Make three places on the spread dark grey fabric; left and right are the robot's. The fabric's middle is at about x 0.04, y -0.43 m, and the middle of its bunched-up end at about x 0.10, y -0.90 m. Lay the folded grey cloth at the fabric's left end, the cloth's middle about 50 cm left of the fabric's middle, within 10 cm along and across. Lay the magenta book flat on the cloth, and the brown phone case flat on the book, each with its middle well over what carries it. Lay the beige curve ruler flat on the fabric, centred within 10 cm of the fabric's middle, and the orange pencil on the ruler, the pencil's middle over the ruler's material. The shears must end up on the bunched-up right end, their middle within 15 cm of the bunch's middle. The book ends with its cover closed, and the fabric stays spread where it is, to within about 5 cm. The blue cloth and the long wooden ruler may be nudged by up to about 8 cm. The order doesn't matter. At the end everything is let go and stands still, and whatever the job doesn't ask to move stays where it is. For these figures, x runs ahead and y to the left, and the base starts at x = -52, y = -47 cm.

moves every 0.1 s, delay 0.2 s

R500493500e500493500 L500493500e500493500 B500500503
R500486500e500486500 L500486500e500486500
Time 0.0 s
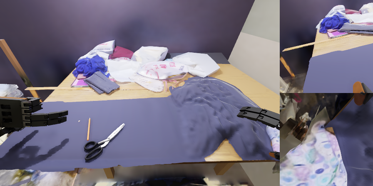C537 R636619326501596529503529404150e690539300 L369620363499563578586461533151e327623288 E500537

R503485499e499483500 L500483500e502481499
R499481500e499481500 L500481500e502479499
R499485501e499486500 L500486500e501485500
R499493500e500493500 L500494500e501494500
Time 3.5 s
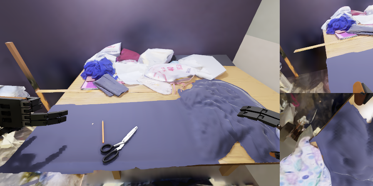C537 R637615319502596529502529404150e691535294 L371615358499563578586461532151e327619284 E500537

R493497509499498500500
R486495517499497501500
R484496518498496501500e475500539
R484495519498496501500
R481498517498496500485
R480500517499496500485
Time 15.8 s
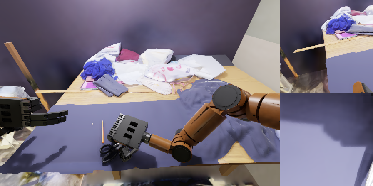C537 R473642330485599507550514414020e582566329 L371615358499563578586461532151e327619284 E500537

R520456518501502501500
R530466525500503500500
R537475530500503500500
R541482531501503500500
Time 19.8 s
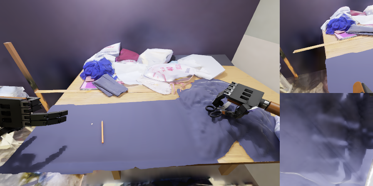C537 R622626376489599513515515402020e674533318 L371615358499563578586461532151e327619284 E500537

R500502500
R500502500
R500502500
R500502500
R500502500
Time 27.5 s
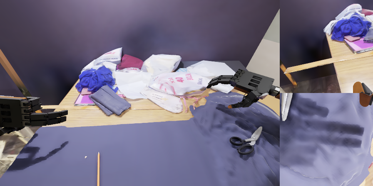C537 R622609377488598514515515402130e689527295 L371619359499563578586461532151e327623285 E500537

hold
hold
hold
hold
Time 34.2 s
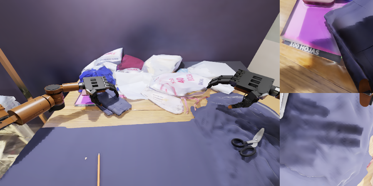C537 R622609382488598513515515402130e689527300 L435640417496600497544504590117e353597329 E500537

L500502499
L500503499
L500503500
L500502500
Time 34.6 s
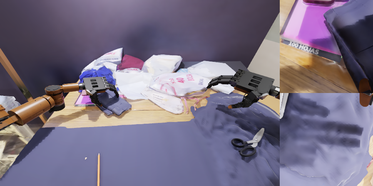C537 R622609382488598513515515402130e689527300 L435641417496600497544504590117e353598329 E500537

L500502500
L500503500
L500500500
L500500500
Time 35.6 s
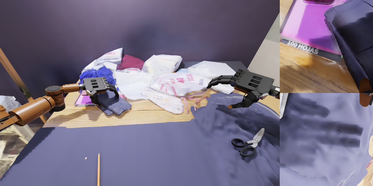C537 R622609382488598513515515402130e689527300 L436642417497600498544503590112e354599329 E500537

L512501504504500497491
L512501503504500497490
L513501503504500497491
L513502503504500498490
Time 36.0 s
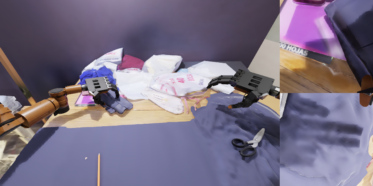C537 R622609382488598513515515402130e689527300 L441642419501600504545496589091e359601329 E500537

L512503503503500499492
L511503504503500499490
L511502504503500499491
L507502501
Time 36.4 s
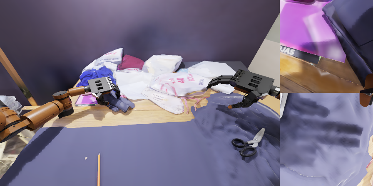C537 R622609382488598513515515402130e689527300 L446643421503599510545489589071e364604328 E500537

L506502501502500500492
L507502503503500500491
L507502503
L507501502501500501491
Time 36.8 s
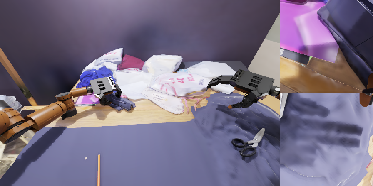C537 R622609382488598513515515402130e689527300 L449644422504599514545486588056e368605328 E500537

L506501502501500501490
L506502502501500501500
L505502502
L503501501
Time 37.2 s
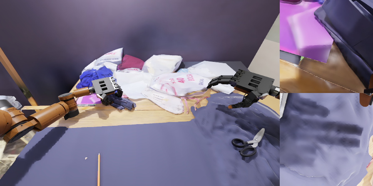C537 R622609382488598513515515402130e689527300 L452644423503599516545485588045e371605328 E500537

L503501502501499501491
L503501502501499502491
L503501501
L503501501
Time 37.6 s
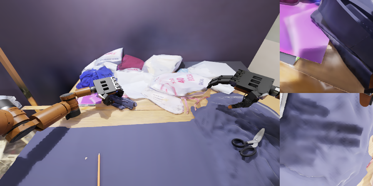C537 R622609382488598513515515402130e689527300 L453645424501599517544484588035e373604328 E500537

L503501501
L503501501500500501500
L502501501
L501501501
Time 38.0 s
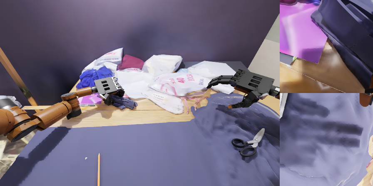C537 R622609382488598513515515402130e689527300 L455645425501599517544485588036e375604329 E500537

L501501501500500501491
L502501501500500501491
L502501501
L502500501
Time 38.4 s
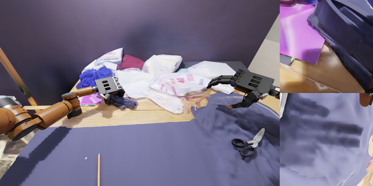C537 R622609382488598513515515402130e689527300 L455645425500599517544485588027e376603329 E500537

L502500501500500501500
L502500501
L502500501
L502500501
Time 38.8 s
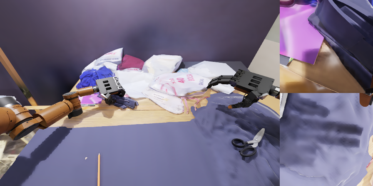C537 R622609382488598513515515402130e689527300 L456645426499599517544485588027e377602330 E500537

L501500501500500501490
L500499500500500501490
L500499500500500500492
L500500500500500500494
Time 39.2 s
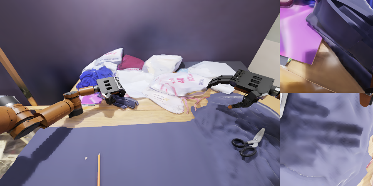C537 R622609382488598513515515402130e689527300 L457645426498599517544486588015e378602330 E500537

hold
hold
hold
hold
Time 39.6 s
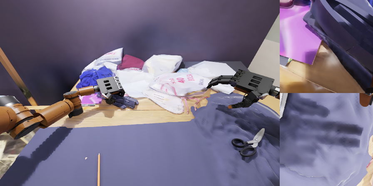C537 R622609382488598513515515402130e689527300 L457645426498599517544486588005e378602330 E500537

hold
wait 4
L500493500
L500486500
L499477496
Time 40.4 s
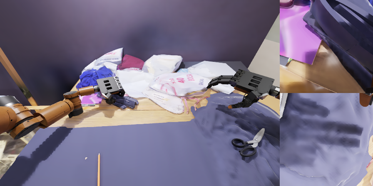C537 R622609382488598513515515402130e689527300 L457644426498599517544486588005e377601330 E500537

L499469492
L498463487
L498458484
L498457483
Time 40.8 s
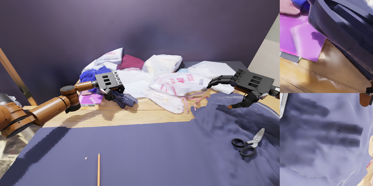C537 R622609382488598513515515402130e689527300 L457633423499599516544486589005e369599331 E500537

L499456483
L499475491
L499493499
L500500500
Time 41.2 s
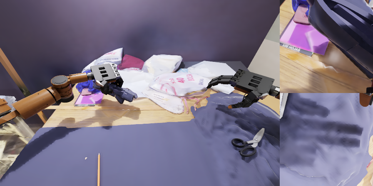C537 R622609382488598513515515402130e689527300 L457615416498599517544486589005e356592332 E500537

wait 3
L499500499e499502499
L498501494499502498500e497505497
L495504488497504496500e494510494
L491505483495504495500e491514491
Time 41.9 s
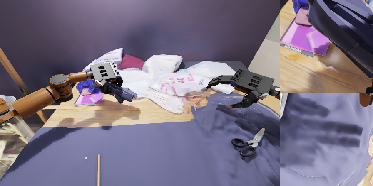C537 R622609382488598513515515402130e689527299 L457615415499599516546486588005e355593332 E500537

L487504479494505493500e488518488
L483504475495507492500e486520485
L477503471496507492500e483521481
L472501467496507492500e480522478
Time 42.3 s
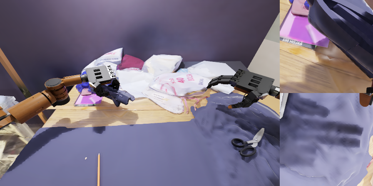C537 R622609382488598513515515402130e689527300 L453616407509599509551487585005e351598328 E500537

L466499464497508493500e478520476
L461498461500509494500e476518474
L458497457502510495500e475516472
L456498452502511497500e474513470
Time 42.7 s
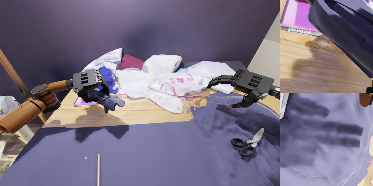C537 R622609382488598513515515402130e689527300 L438615390523597503561483577005e341608317 E500537

L455498448504511499500e473510469
L456499445506512501500e472507468
L457502442506513503500e473503470
L459503440506513504500e474500470
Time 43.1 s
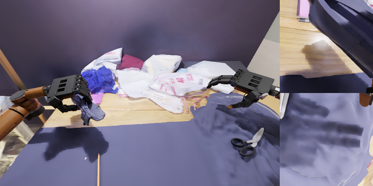C537 R622609382488598513515515402130e689527300 L419613367526596505574476563005e330612304 E500537

L462504440506514506500e475497472
L464506442506514507500e478494476
L467506446505514507500e480493478
L471506451504513507500e483492482
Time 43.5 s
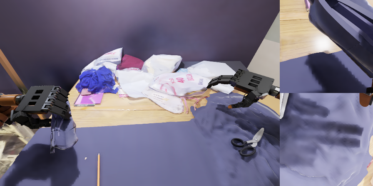C537 R622609382488598513515515402130e689527300 L403614341521597510587477544005e320612293 E500537

L475506458504511507500e486492485
L479506466503509506500e489493488
L485504475502507505500e492494492
L491503486501504503500e496496497
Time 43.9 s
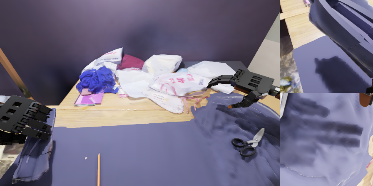C537 R622609382488598513515515402130e689527300 L393616324515598512594482528005e314609286 E500537

L496502495e499499499
hold
hold
hold
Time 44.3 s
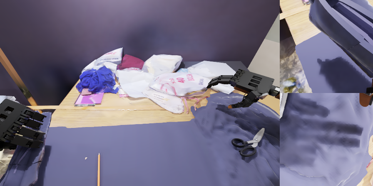C537 R622609382488598513515515402130e689527300 L390617319513598513596485523005e312608284 E500537

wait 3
L500506500
L500512500
L500513499e513515499
L500513499e517520500
L501512502
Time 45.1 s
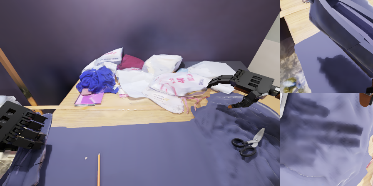C537 R622609382488598513515515402130e689527300 L390620319512598513596486523005e313609283 E500537

L500510501
L500510500e513512501
L500513500e516515500
L501512501
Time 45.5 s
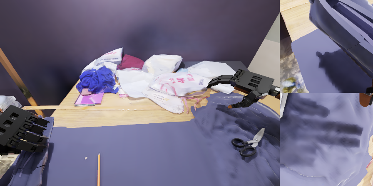C537 R622609382488598513515515402130e689527300 L390626319512599513596486523005e317615282 E500537

L500513500
L500514500
L500510500e510509500
L500510499e511509500
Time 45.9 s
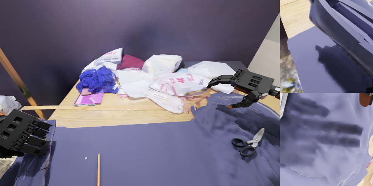C537 R622609382488598513515515402130e689527300 L390631319512598513596485523005e322619281 E500537

L501512501
L500513500
L500509500
L500508500
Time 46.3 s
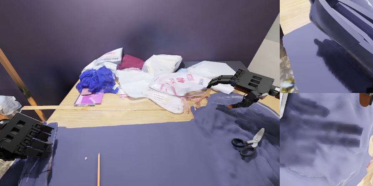C537 R622609382488598513515515402130e689527300 L390637319512598513596485523005e325622280 E500537

L500509500
L500509500
L500509500
L500510499
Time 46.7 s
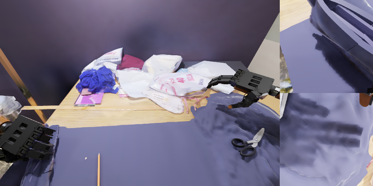C537 R622609382488598513515515402130e689527300 L390640319512598513596485523005e325622279 E500537

L500510499
L500506500499501501521e495495500
L500502500499501501521e493493502
L498500500499500501516
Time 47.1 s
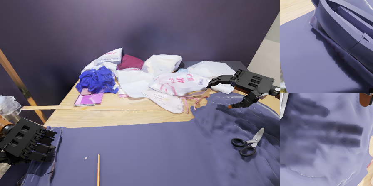C537 R622609382488598513515515402130e689527300 L390644319512598513596485523012e326623278 E500537

L497499501499500500509
L496499502498500499514
L495498502497500499510
L495498502497501500514
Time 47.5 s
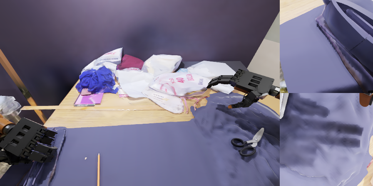C537 R622609382488598513515515402130e689527300 L389644319512599511596486523038e324621279 E500537

L496499503497501501510
L496499503498500502514
L496499503498500503510e493492505
L496499504498500503513e493491506
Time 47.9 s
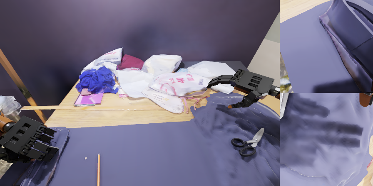C537 R622609382488598513515515402130e689527300 L387644320511599506597487523060e323620282 E500537

L496499503498500503509
L496499503498500503514
L496500504499500504510
L498500503
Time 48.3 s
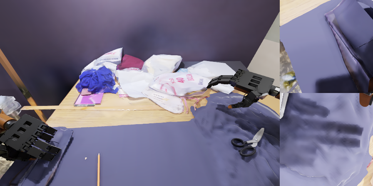C537 R622609382488598513515515402130e689527300 L385643321507600503597492523080e321617284 E500537

L498500502500501502510
L497500502499501503511
L497500503499500504500
L499500502
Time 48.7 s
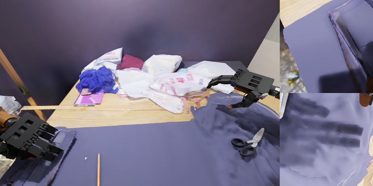C537 R622609382488598513515515402130e689527300 L384643322503600502597497522095e320615286 E500537

L499500501500500502510
L498500502500500502511
L498500502500500502500
L498500502500500502500
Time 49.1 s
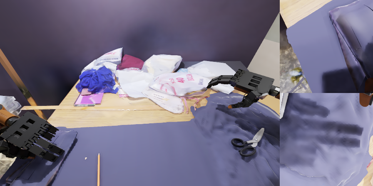C537 R622609382488598513515515402130e689527300 L383643323499600501597501522107e320614288 E500537

hold
L499500501500500502510
L498500501500500502510
L498500502500500502500
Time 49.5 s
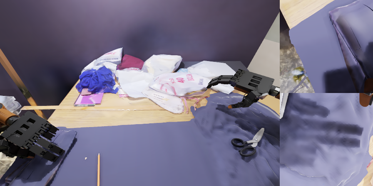C537 R622609382488598513515515402130e689527300 L383643324496600501597503522109e319613288 E500537

L498500502500500502500
hold
L499500501500500502511
L498500501501500503511
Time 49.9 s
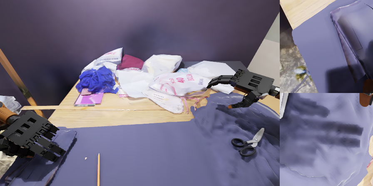C537 R622609382488598513515515402130e689527300 L382643324494600501597506522115e319612289 E500537

L498500502501500503505
L498501502500500503500
hold
hold
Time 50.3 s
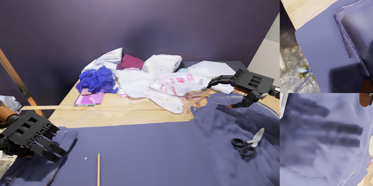C537 R622609382488598513515515402130e689527300 L381643325490599501597510523125e318612290 E500537

hold
hold
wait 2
L500481500500500500492
L500463500500500500492
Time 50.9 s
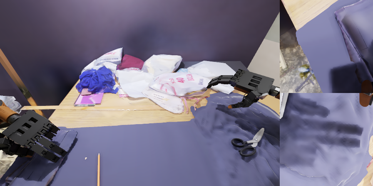C537 R622609382488598513515515402130e689527300 L381644325489599501597511523126e318611291 E500537

L500459501501500500492
L500459501501500500493
L500458501501500500492
L500458501501500500493
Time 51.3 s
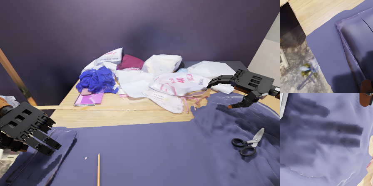C537 R622609382488598513515515402130e689527300 L381629325489599501597511523110e316608294 E500537

L500477501e505498512
L500495501e506504505
hold
hold
